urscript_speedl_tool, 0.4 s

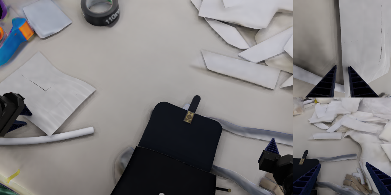R 308 656 161, 23 61 76, 96 2 -30, 103. L -329 856 296, 20 94 27, 57 -34 75, 28. Camera 879, 0 92 39, 100 0 0

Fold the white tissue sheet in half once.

speedl(in_tool([0.000, 0.000, 0.000, 0.00, 0.00, 0.00]), a=5) # right
rq_move(0) # right
speedl(in_tool([0.001, 0.000, 0.000, -0.02, 0.00, 0.01]), a=5) # left
rq_move(255) # left
